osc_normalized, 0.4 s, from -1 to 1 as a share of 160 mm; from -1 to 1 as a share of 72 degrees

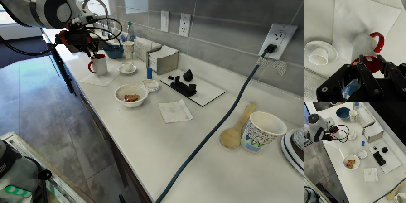R 533 229 144, 36 18 -91, -45 89 0, 28. Camera 71 -423 404, 67 40 -63, 51 -86 -1

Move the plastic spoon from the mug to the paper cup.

[0.019, 0.008, -0.037, 0.000, 0.000, 0.000, 0.40]
